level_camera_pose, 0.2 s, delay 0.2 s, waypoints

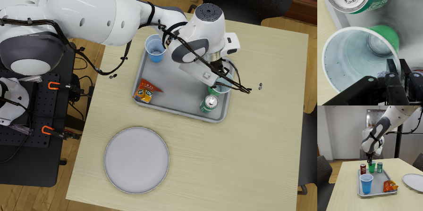R 219 872 299, 25 95 -19, -76 31 57, 8. Camera 985, 1 98 20, 100 -1 0
R555718325525595481424531557008

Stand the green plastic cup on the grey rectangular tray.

R554718325525595481425531558040
